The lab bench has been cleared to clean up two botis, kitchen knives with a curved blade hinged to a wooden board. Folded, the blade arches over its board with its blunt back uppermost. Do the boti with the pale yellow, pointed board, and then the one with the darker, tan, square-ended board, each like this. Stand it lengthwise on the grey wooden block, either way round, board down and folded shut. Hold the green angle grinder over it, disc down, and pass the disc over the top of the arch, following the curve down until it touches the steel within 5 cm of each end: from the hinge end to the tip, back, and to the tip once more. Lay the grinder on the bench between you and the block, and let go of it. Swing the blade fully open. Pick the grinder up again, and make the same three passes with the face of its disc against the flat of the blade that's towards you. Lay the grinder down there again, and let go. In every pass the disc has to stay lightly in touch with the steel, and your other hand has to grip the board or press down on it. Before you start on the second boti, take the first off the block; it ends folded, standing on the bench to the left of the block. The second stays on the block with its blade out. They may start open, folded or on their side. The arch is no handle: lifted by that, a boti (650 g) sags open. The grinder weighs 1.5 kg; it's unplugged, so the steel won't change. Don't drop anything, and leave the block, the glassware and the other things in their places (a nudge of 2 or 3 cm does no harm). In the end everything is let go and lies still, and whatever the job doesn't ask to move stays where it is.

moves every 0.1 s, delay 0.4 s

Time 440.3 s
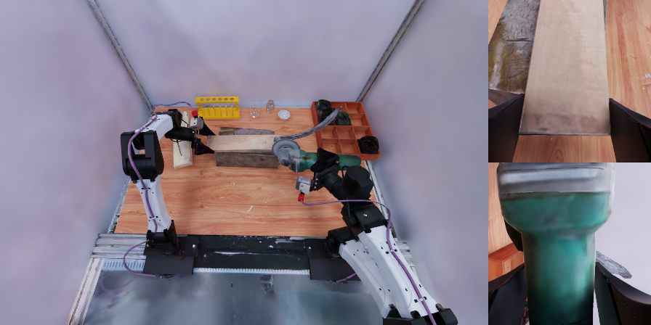C561 R565657344455526585491403524063 L466685381596528502502503400081

R508461509530501496490 L499503501
R509464506527503497490 L498503501
R508465505525504498490 L498503501
R507467504523504499490 L499503501
R508471504522505499490 L499503501
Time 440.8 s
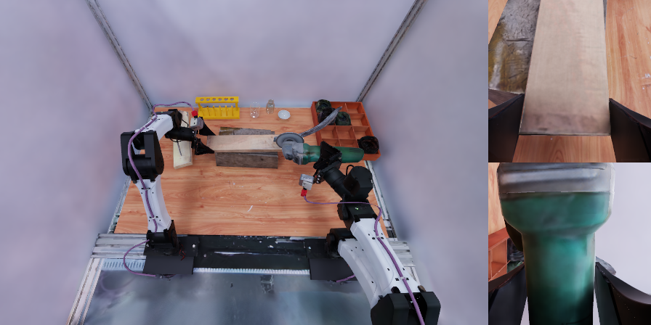C561 R568656352453511587486401505063 L466685381596528502502503400081

R509474502520506499490 L498503501
R510474500519506499490 L498503501
R510472498518506499490 L499503501
R510470496518506499490 L499503501
R510470496518507499490 L499503501
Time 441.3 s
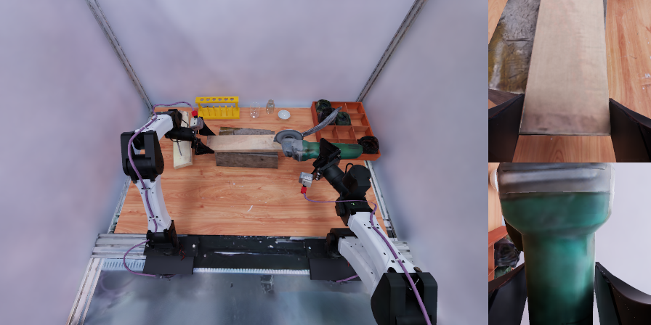C561 R568656355451506587485401498063 L466685381596528502502503400081

R511471496518507499490 L498503501
R511471497518507500490 L498503501
R511471497518507500490 L499503501
R510467497518506500490 L499503501
R508461498519505500490 L499503501
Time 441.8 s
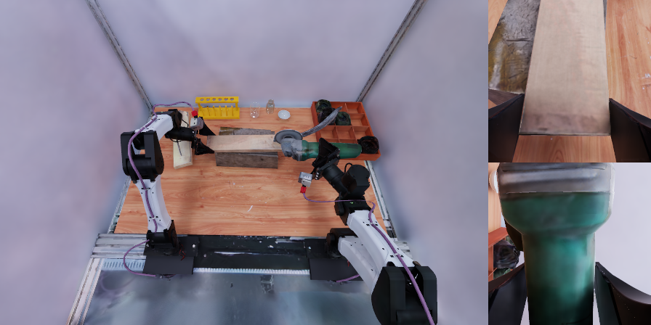C561 R568656356450506586485401497063 L466685381596528502502503400081

R505456498520503500490 L498503501
R501454498520501500490 L499503501
R499454497520499500490 L499503501
R498454497520499500490 L499503501
R497454497520498500490 L498503501
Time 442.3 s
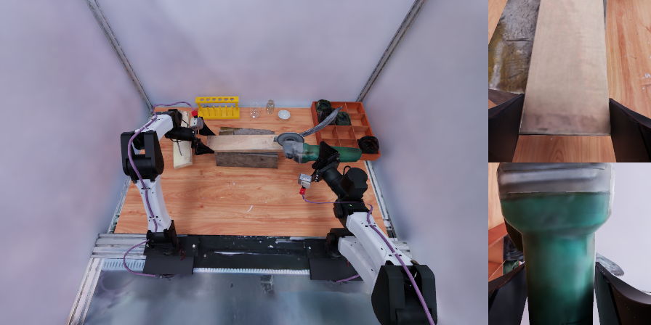C561 R570661355455508589484401501063 L466685381596528502502503400081

R497454497520498500490 L499503501
R497454501521499500490 L499503501
R497454505521500500490 L498503501
R497454509521501501490 L499503501
R498454512522502501490 L499503500
R498452513522503501490 L499504500
R498447511524502501490 L499503501
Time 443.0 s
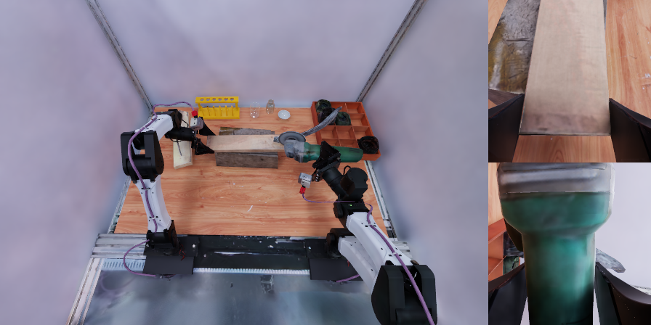C561 R571661356457508590483401501063 L466685381596528502502503400081

R499440511526502501490 L499503501
R501436512527502501490 L498503501
R501434513527502501490 L498503501
R500432512527501501490 L499503501
R503434510526500501490 L499503501
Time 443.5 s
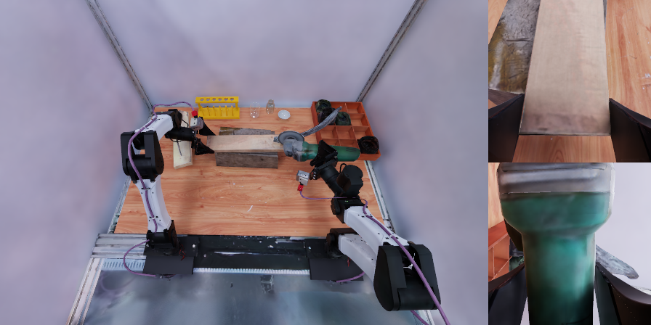C561 R571665359459511591483402504063 L466685381596528502502503400081

R506436509525499500490 L498503501
R508438509525497500490 L499503500
R507438508525498500490 L499503501
R507440508524497499490 L499503501
R507441508523497499490 L499503501
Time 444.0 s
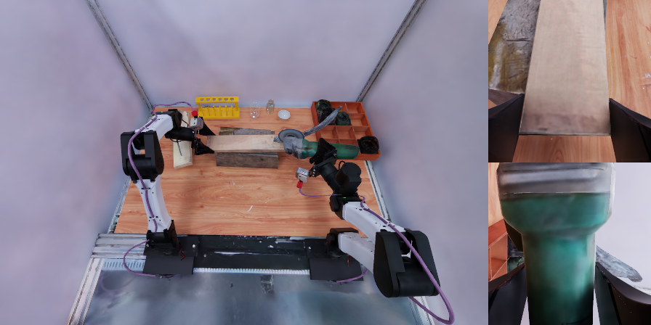C561 R572665362460510591483402503063 L466685381596528502502503400081

R510443509522497498490 L499503501
R509445510522497498490 L499503501
R508448509521496497490 L499503501
R508450510520496497490 L499503501
R509451510520496496490 L499503501
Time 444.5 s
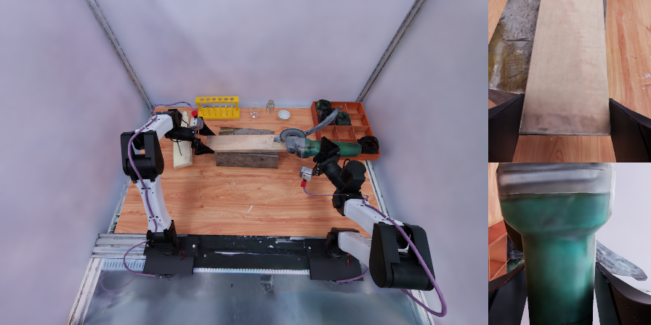C561 R575665364457510590484401503063 L466685381596528502502503400081

R509453510519496496490 L499503501
R508455510518495496490 L498503501
R509457509517495496490 L499503501
R509459509516495496490 L499503501
R508462509515495496490 L499503500
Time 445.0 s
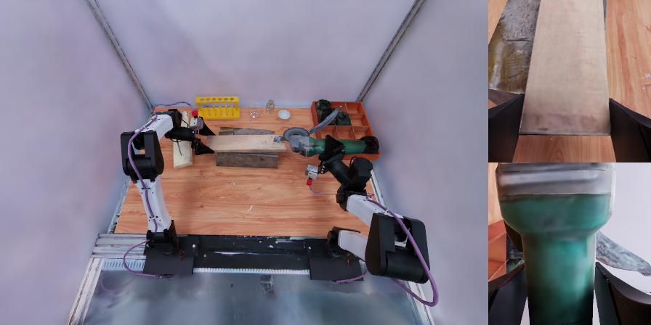C561 R579665366454510588485401503063 L466685381596528502502503400081

R508465510514495496490 L499503500
R507468510512494496490 L499503501
R508471510511494496490 L499503501
R508473509511494496490 L499503501
R509475508509495497490 L498503501
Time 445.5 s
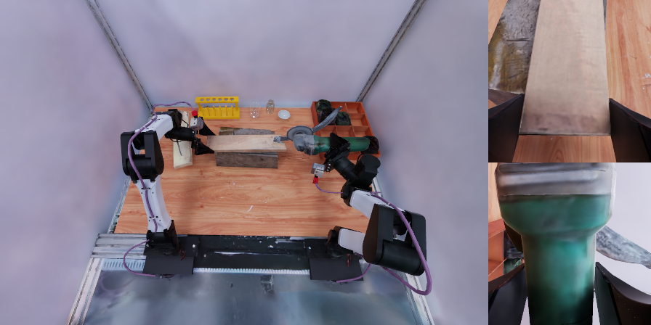C561 R583664368450509586486401503063 L466685381596528502502503400081

R509477507508495498490 L499503501
R511477506507496498490 L499503501
R511478506506496499490 L499503501
R511482506505496499490 L499503501
R511485506503496500490 L499503501
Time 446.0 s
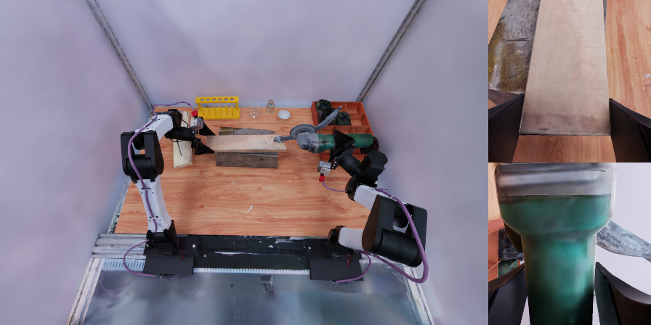C561 R586663369447508584487401501063 L466685381596528502502503400081

R509489506502496501490 L499503501
R509488505501497501490 L498503501
R509487504 L499503501
R510486503 L499503501
R510486503 L499503501
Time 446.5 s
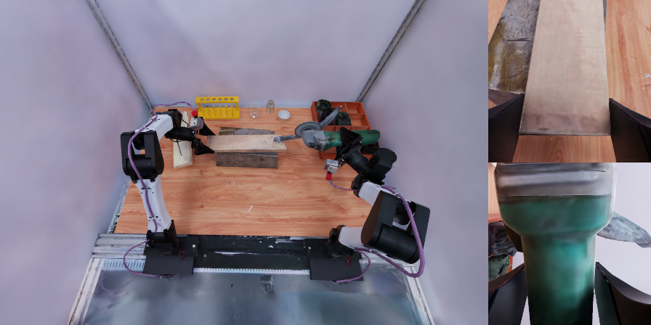C561 R591659370445506583487401498063 L466685381596528502502503400081

R510486503501499501490 L499503501
R509486503 L499503501
R510486503 L499503500
R508488502 L499503501
R508487502501499502490 L499503501
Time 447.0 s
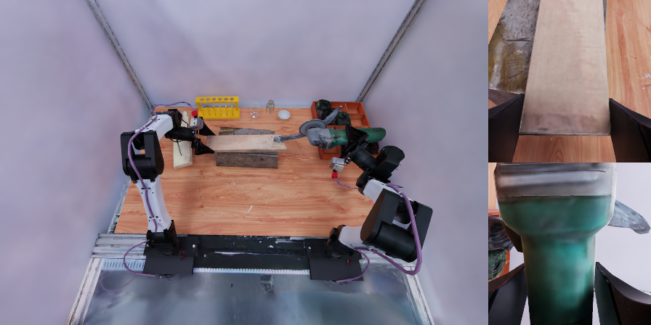C561 R595656371444506583487401498063 L466685381596528502502503400081

R507487502 L498503500
R508485503500499502490 L499503500
R508483503500499502490 L499503500
R509483503 L499503501
R509484502499500502490 L499503501
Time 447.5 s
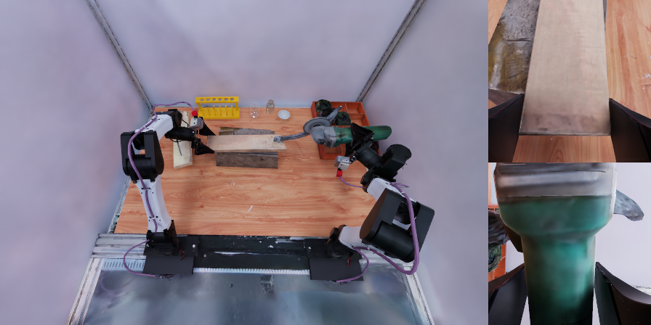C561 R598654371445505583488401498063 L466685381596528502502503400081

R510484502 L499503500
R508487502 L498503500
R507485502500501502490 L499503500
R507484501 L499503500
R508482501500501503490 L499503500
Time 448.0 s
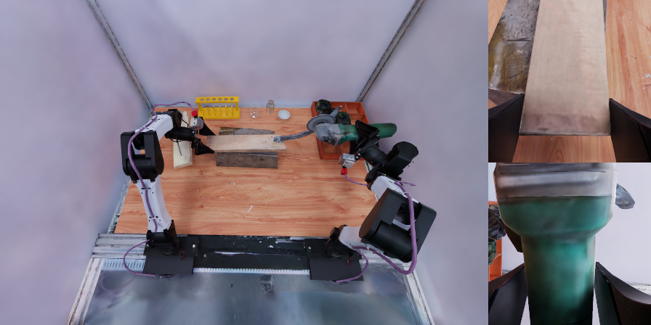C561 R601650371444504583489401498063 L466685381596528502502503400081

R509479501 L499503500
R509477502 L498503500
R509477502500501502490 L499503500
R509478501 L499503500
R507482501 L499503500
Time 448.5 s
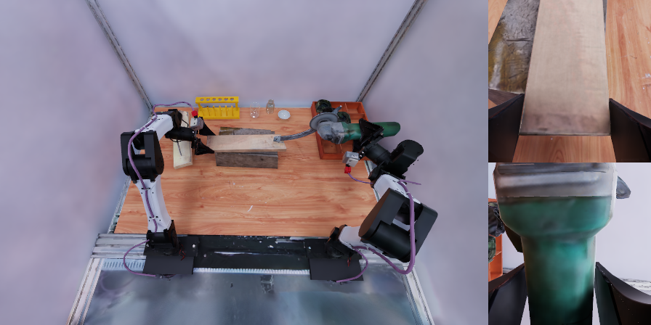C561 R603648371445504583490400499063 L466685381596528502502503400081

R507482500 L499503500
R507482500 L499503500
R507480500499502501490 L499503500
R507477500 L499503500
R507476500 L498503500
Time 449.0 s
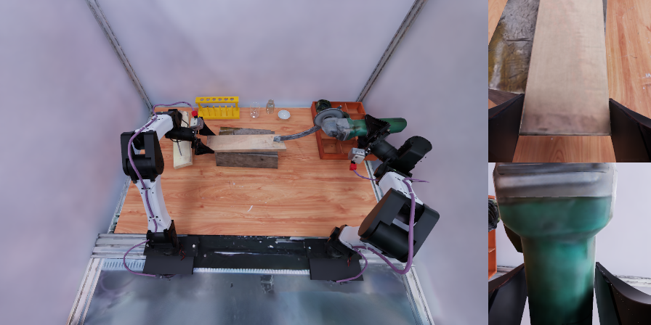C561 R606644371445504583491400498063 L466686381596528502502503400080

R507476499 L498503500
R507475499 L498503500
R506478499 L499503500
R505478499500502500490 L499503500
R506478499 L498503501
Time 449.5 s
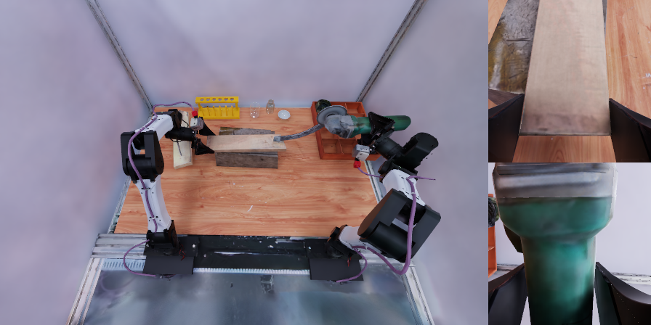C561 R608641372445504583492400500063 L466686381596528502501504400080

R506478499499502501490 L498503500
R504483499500503500490 L498503500
R501490500501504500490 L498503500
R498497501501505500490 L498503500
R497499501501504500490 L498502500
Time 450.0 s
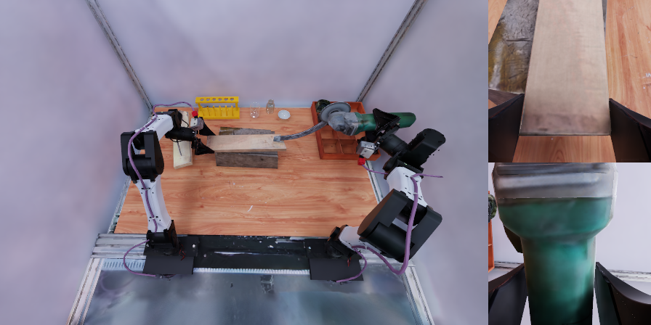C561 R610637372445505584493400501063 L466686381596528502501504400080

R498503501502505499490 L498502500
R496507500502505499490 L498502501
R494512500502505499490 L498502501
R493515500501505500490 L498502501
R492516501501505500490 L498502501
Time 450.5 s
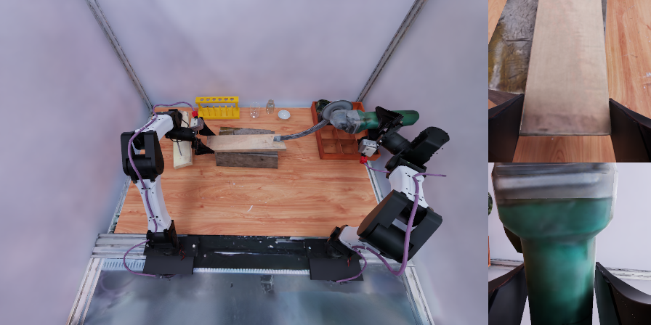C561 R611635372446504584492400500063 L466686381596528502501504400080

R493515501502505500490 L498502501
R494512500502504499490 L498502501
R494510500503504499490 L498502501
R493510500503504499490 L498502501
R491510500503504498490 L498503500
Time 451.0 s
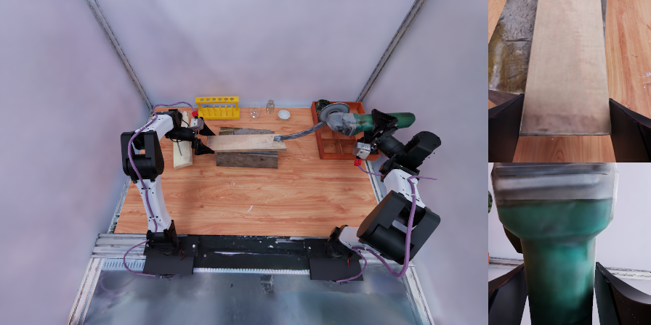C561 R609639372448503585490401498063 L466686381596528502501504400080

R490512500502504499490 L498502501
R489516501500503500490 L498502501
R487519501500503500490 L498502501
R490516500501503499490 L498502501
R492511499503503497490 L498502501
